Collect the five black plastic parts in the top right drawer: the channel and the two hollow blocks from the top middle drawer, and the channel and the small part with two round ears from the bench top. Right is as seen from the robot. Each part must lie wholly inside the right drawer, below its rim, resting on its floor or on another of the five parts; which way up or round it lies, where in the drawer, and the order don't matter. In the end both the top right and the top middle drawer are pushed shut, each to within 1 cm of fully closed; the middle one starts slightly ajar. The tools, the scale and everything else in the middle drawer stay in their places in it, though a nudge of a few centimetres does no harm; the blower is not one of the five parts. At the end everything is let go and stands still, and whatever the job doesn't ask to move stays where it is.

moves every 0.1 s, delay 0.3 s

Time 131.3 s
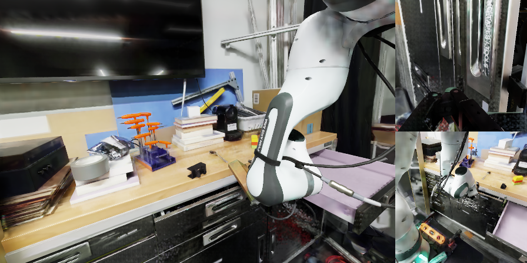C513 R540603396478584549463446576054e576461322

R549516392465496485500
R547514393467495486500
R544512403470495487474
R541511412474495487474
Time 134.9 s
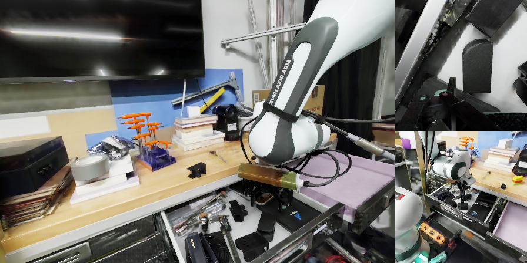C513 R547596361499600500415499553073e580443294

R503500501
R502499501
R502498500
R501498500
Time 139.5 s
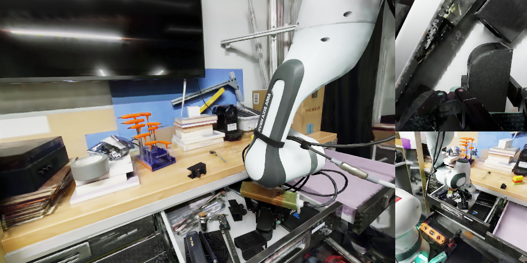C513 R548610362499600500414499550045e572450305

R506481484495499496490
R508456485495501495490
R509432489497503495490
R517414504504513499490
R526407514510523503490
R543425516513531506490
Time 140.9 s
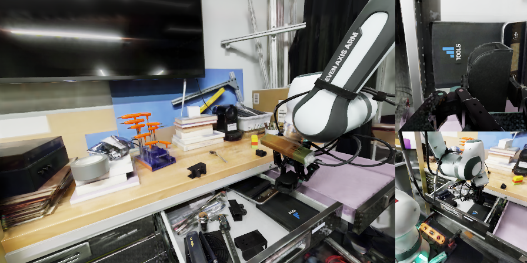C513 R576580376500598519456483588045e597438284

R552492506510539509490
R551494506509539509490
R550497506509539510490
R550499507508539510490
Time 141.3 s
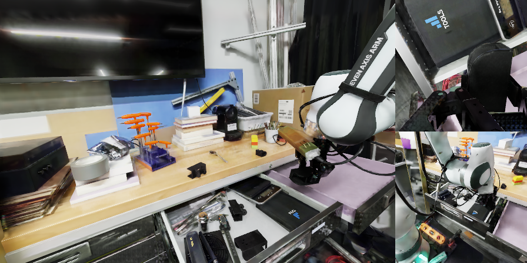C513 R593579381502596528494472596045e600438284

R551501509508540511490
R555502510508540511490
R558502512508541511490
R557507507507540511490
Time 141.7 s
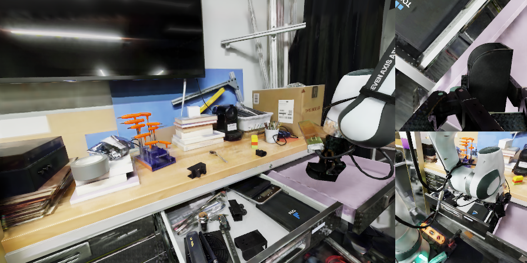C513 R610578384506594535533465588045e602438286

R555511503505539511490
R542525495498535512490
R530536491492531513490
R513549489482520513490
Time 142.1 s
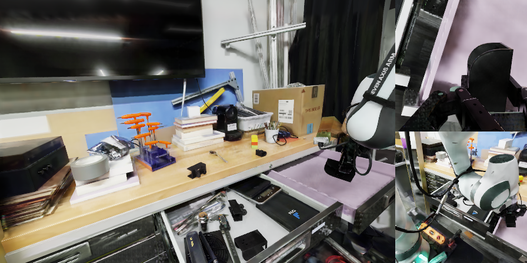C513 R629579387512592538568465565045e604440291

R502558489474511514490
R498555500473504512490
R499551510475501510490
R503539518483500507490
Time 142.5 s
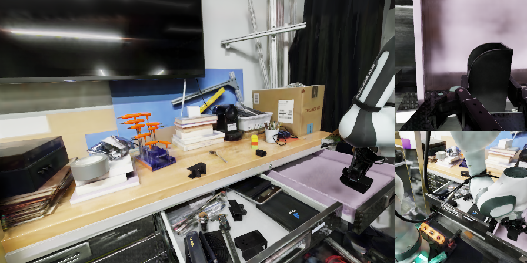C513 R639591383510596525587480544045e607444301

R505529521490500504490
R505522516495500502490
R503516509
R501508503
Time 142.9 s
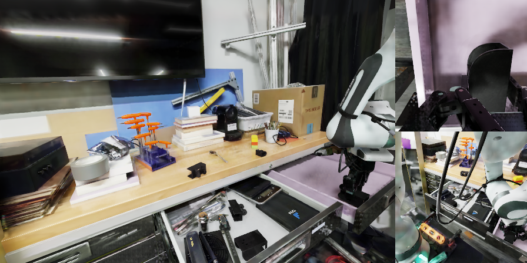C513 R639606384501600503589498545045e611452314

hold
hold
hold
R500500499499500501527
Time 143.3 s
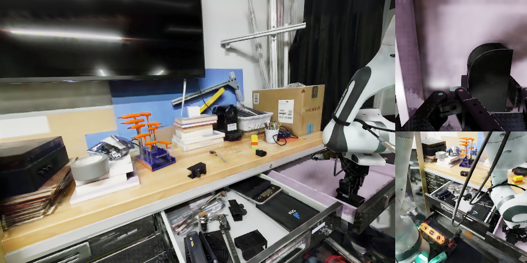C513 R640612388500600501589499545045e613457320

R500500499499500501527
R500499499499500501527
R500498499499500500520
R500496500499500500511
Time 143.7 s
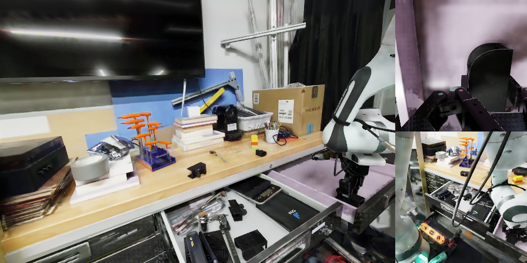C513 R640612388500600501589499545048e613458320

R499495500
R499495499
R499496498
R499496498
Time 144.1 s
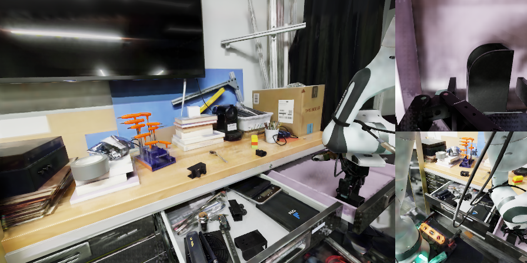C513 R640613388500600501589500545072e614458320

R499496498
R499496498
R499497498
R499498498
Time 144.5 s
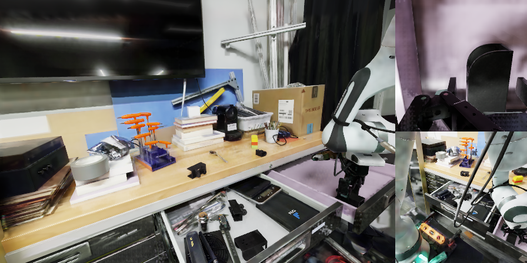C513 R640612388500600500589500545072e614458320

R499499498
R499500497
R500500497
R500500497
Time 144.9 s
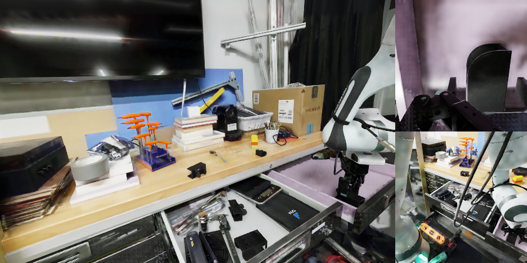C513 R640611388499600500589500545072e613458320

R501500498
hold
hold
hold
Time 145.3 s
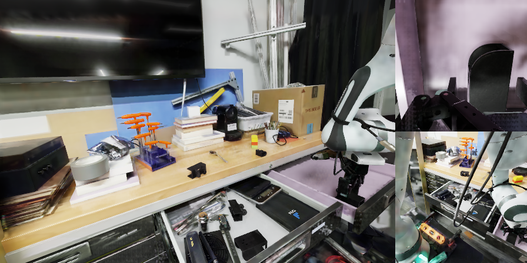C513 R639611388499600500589501546072e613458320

hold
hold
hold
R500488500
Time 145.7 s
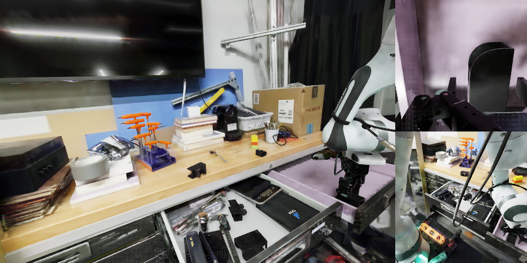C513 R640611387500600500589500546072e613457319

R500476499
R500453502506499497500
R499433504511498495500
R478434490512491494500
R456442476511484494500
R434462461506478495500
R422476453503475497500
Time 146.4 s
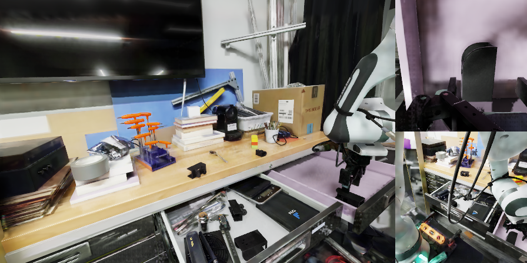C513 R640600390503600505588495547072e610451312

R419486453501474498500
R420490457500473499500
R422492462500472499500
R423493466500470499500
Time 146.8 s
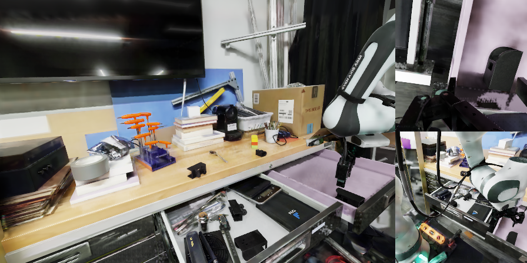C513 R622588380506599511575489565072e603442296

R424495469499469499500
R424496470499468499500
R423498472498467499500
R423499473497466499500
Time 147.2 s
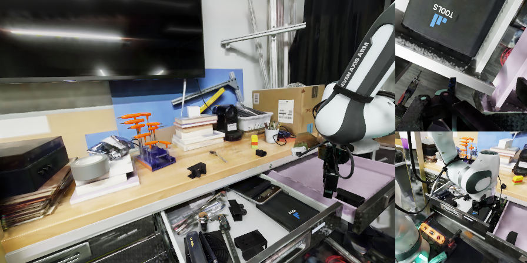C513 R597587367504599510555490583072e597438284

R422500474496466500500
R421501475495466500500
R420503477494466500500
R418504479494466499500
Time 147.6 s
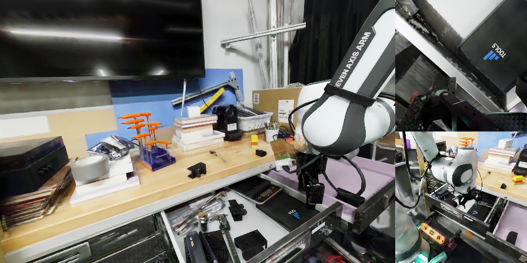C513 R574587357502600508525491596072e593437279

R416509485495467500500
R414515489495469501500
R433527493495477501500
R452537497494485501500
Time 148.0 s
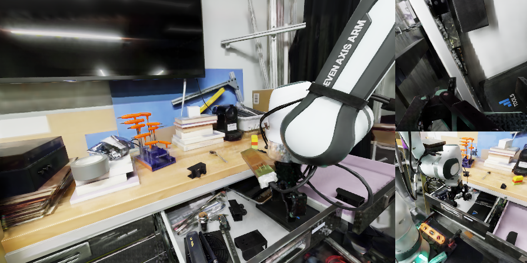C513 R551588348501600506491494599072e589437279

R472532502494492501500
R481524506496497502500
R484514509498499502500
R487507510
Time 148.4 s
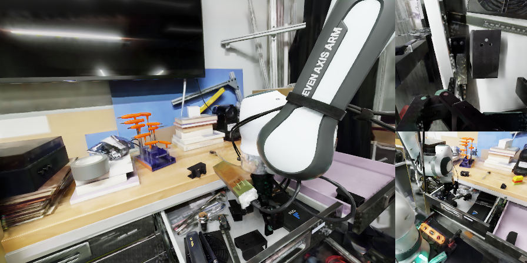C513 R535593342502600503469498595072e584439285

R488503511
R490503510
R491503508
R494504505
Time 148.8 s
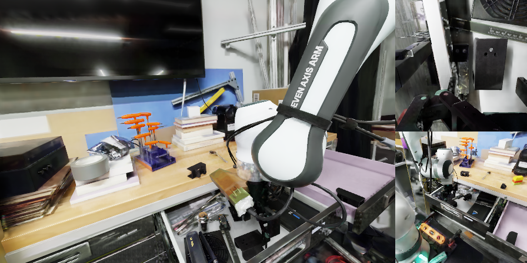C513 R533596342502600500467501595072e581441291

R497503503
R499502501
hold
hold
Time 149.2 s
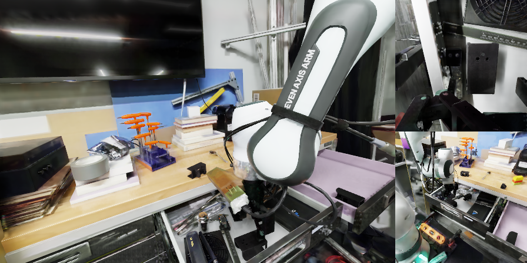C513 R530597344500600500467500595072e581442293

R500498498
R500498499
R501498499
R501498499
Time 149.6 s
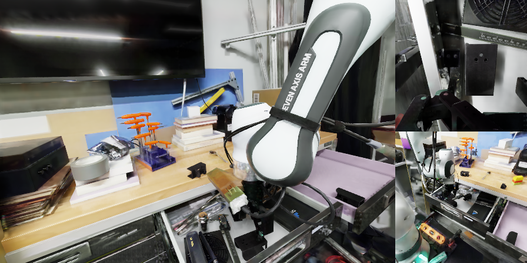C513 R530598344500600500468500595072e580443294

R502498499
R501498499
R502498499
R501498499
R502498499
R502499499
R502499499
R502500498
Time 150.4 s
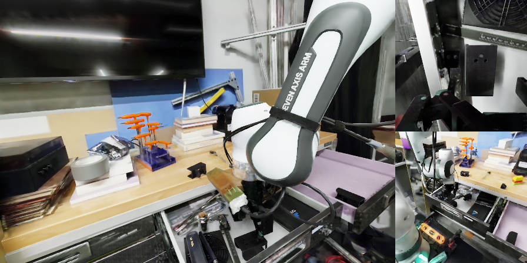C513 R530597344500600500467500595072e580443294

R502500498
R501500498
hold
hold
hold
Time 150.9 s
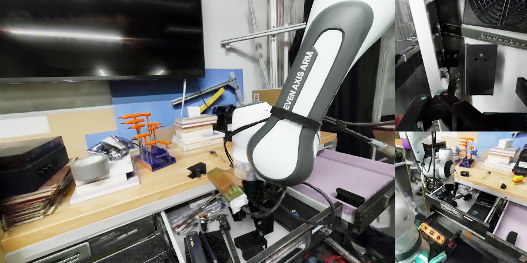C513 R530597344500600500467500595072e581442294

hold
R497507502501499500500
R494513505502498501500
R494520505
R494526505
R495530503
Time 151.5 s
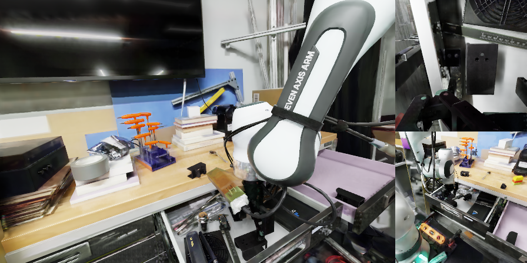C513 R530597344500600501467499594072e581443294

R495531503
R495530503498500500500
R496529504
R495523506
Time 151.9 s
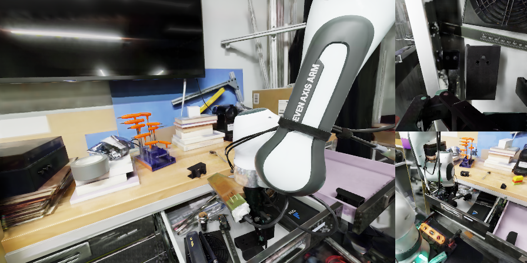C513 R530602344500600502466498594072e579444298

R495517506
R495512506
R494509506
R495508507500499500481
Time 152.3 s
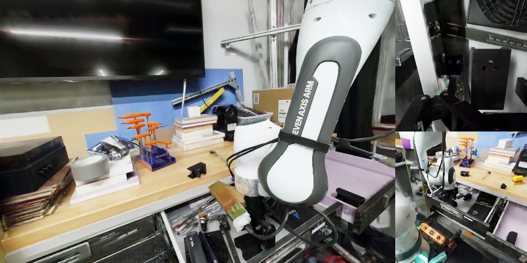C513 R531607343500600500467500594072e577447303

R495508506500499500481
R496507505500499500460
R497506504500499500460
R498504502500500500460
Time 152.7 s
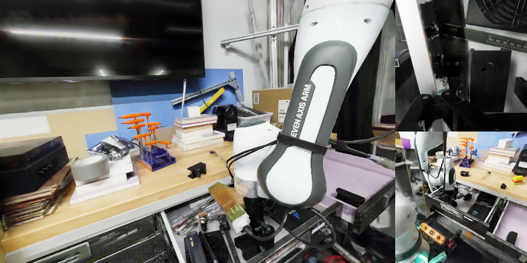C513 R530608344500600500467500594064e576448304

R500500500500500500460
R501499499499500500460
R501500498499500500460
R501500497
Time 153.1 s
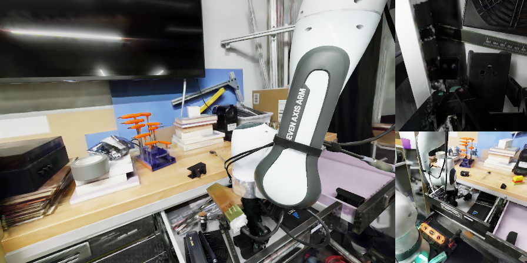C513 R529609345500600500466499594045e575449305

R501500497
R501500497
R501500497
R501500497
R501500497
R501500497
R501500498
R502500498
R502500498
R502500498
R502500498
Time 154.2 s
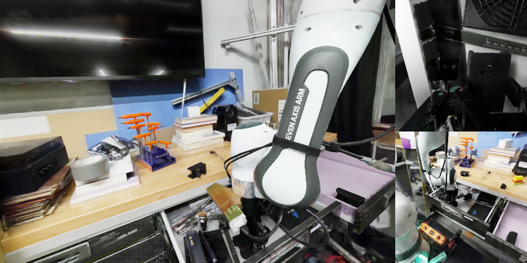C513 R529609345500600500466500594045e575449305

R502500498
R508488495497501498490
R514477491495502496490
R511451494496503497490
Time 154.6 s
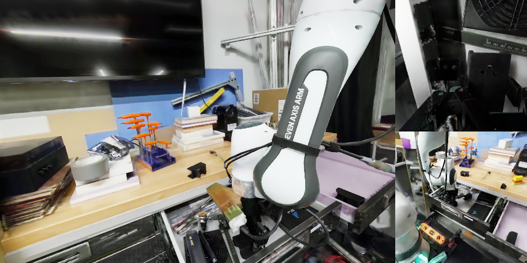C513 R529609345499600500466500594045e575449305

R506427501499503500490
R516415520507511502490
R530413534515518503490
R556434542519527503490
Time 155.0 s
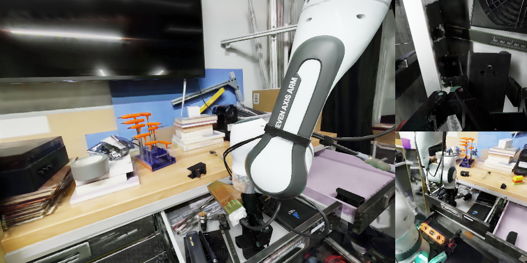C513 R530605343501600493469507595045e578447301

R575455542520532503490
R588475538518536502490
R591485536516537503490
R590490534514536502490
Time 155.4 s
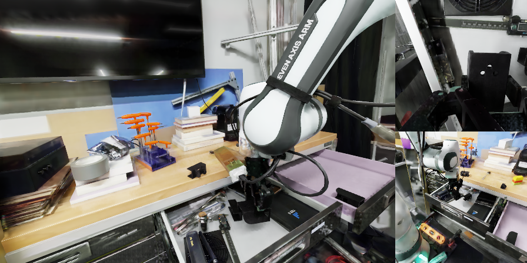C513 R537585352497600503486497599045e586439283

R588491534513534503490
R586491535512533502490
R585491535511532502490
R585492535510531502490
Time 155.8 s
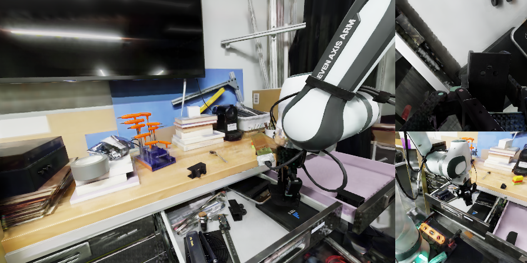C513 R564582363499599516522485596045e591437276

R584494536509529503490
R584497538508528503490
R585499541507527503490
R586500543506525503490
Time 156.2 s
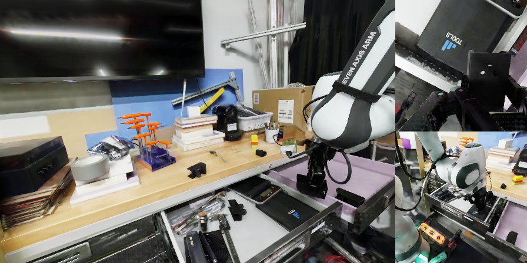C513 R591581371504597523551478583045e594437278

R586502545505523503490
R585503545504521503490
R585505544503520503490
R582511541499517504490
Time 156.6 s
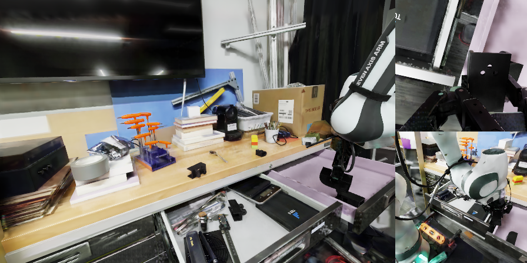C513 R617581378508596525571477566045e600438285

R580517538495515504490
R562532531488511506490
R546544526484508507490
R529553524483504508490
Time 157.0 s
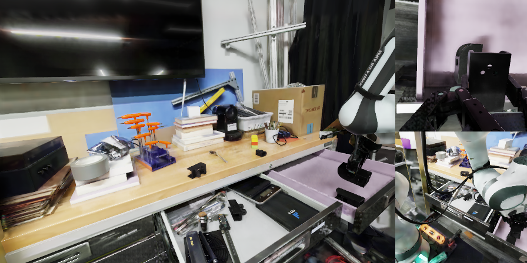C513 R641583387509597524584479550045e608442295

R520557525484502507490e522547561
R517548526489501505490e516543551
R516537527493500502490
R514526523497500499490
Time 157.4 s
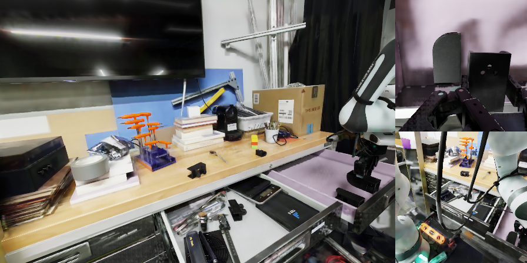C513 R652595391503600508589494545045e617450308

R512518518
R511509513
R510502511
R510498510
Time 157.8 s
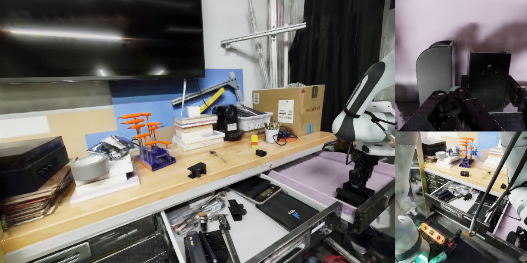C513 R654608395498600500589502545045e621460320

R509498508
R509498508500500497527
R507498507500500498527
R505498505500500499527
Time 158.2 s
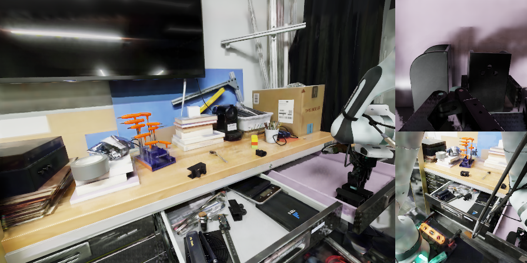C513 R655610396498600500589502545045e622462322

R502498502500500500521
R501499500500500500512
R500499498
R499499498
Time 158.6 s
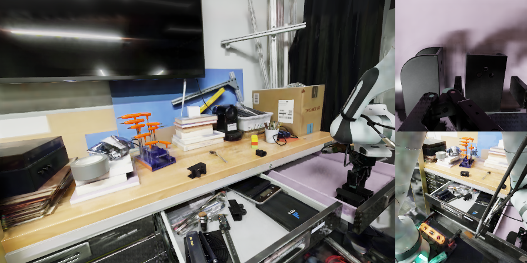C513 R656610398500600500589500545064e621463323

R499499498
R499499498
hold
hold
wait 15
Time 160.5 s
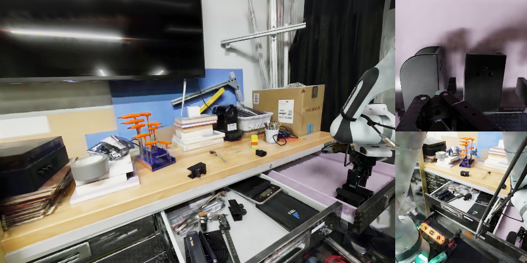C513 R657610398500600500589500545072e621463323

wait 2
R502486505502500499500
R504472509503500498500
R508453518515499493500
R511439524525498488500
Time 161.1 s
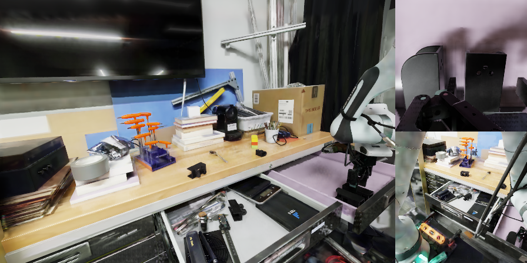C513 R657609398500600500589500545072e621462322

R498440507528491485500
R483448486527485484500
R459464457513475486500
R442475438500467488500
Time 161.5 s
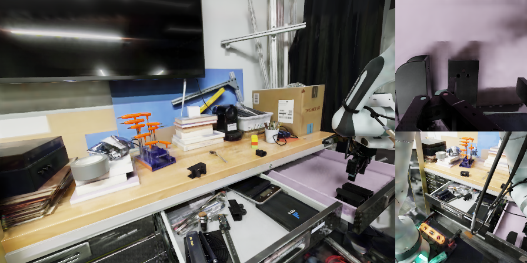C513 R660597405507599516588486546072e618457317

R436478437494463489500
R437474445493463490500
R441473455495463490500
R445475460495464491500
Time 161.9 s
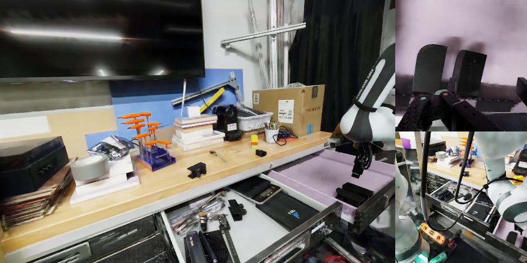C513 R650588395513595530571470563072e612447305

R445479466495464491507
R445482470495463492507
R442485476495463492505
R441487480495462492500
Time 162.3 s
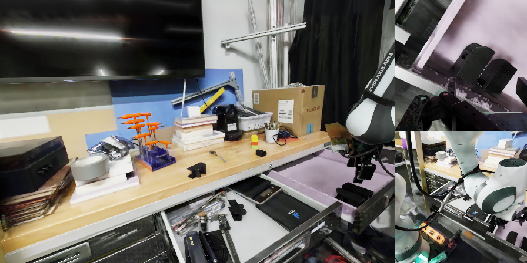C513 R632582381511595528540470586073e605440290

R440490485495462493500
R440492488495462493500
R440495492495462494500
R440497495495462495500
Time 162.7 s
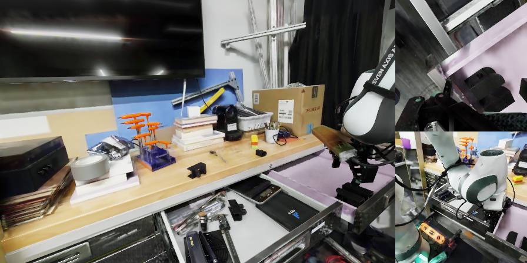C513 R615579373507596527502473596079e600437279

R439500498494462495500
R439502500494463496500
R438504504493463496500
R437505509493462496500
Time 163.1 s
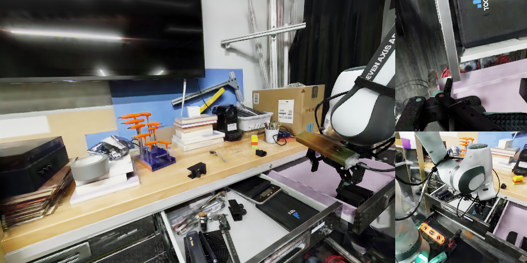C513 R598579369504597523463480591079e598436274

R435509513493462496500
R433513516492462496500
R430518518491461496500
R429522520490461496500
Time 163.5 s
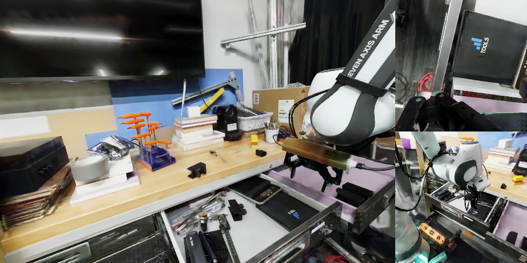C513 R580580367500598518430487571079e596437275

R426525524490461496500
R424527526491461496500
R423532530492464497500
R423537533493466498500
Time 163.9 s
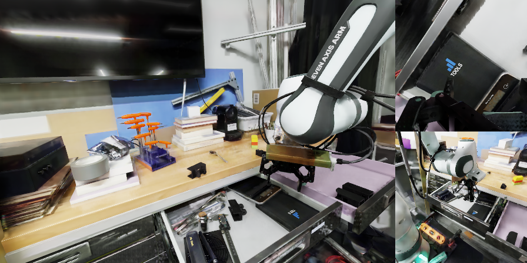C513 R561583367499599510408495538079e592438284

R438542530494477499500e460535561
R454547527495486499500e463536555
R472537521497493499500
R485525517499497499500
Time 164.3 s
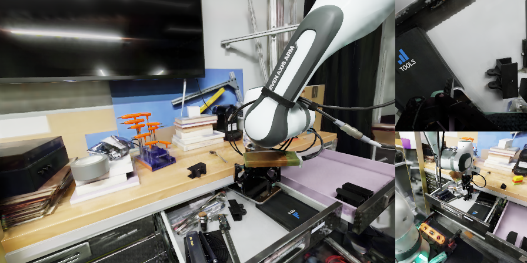C513 R541589372499600503400499502079e584443297

R491513516
R494506514
R494503513
R493503511
